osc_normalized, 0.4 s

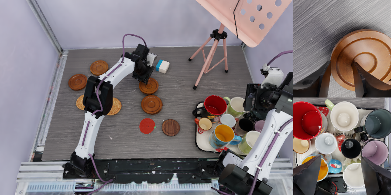R 193 -392 255, 63 -6 -77, -8 -100 1, 65. L 465 46 39, 33 -26 -91, -54 -84 5, 36. Camera -172 10 951, 50 2 -86, -1 -100 -2

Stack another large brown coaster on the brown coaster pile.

[0.000, 0.000, 0.000, 0.000, 0.000, 0.000, -0.51, 0.000, -0.003, -0.009, 0.005, 0.000, 0.002, 0.47]
